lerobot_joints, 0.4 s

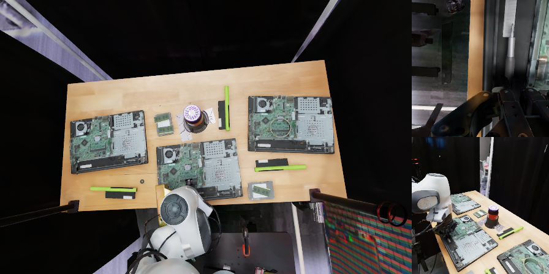R joints 27 11 -1 -162 0 174 101, 319 160 25, 0 0 -100, 97 25 0, 10. Camera 424 58 861, 16 10 -98, 13 -99 -8
{"j1.pos": 27.3, "j2.pos": 10.6, "j3.pos": -0.6, "j4.pos": -161.9, "j5.pos": 0.0, "j6.pos": 173.5, "j7.pos": 101.4, "grip.pos": 12}

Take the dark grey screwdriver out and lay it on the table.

{"j1.pos": 25.6, "j2.pos": -6.4, "j3.pos": -2.4, "j4.pos": -164.8, "j5.pos": -1.0, "j6.pos": 159.4, "j7.pos": 99.5, "grip.pos": 0}
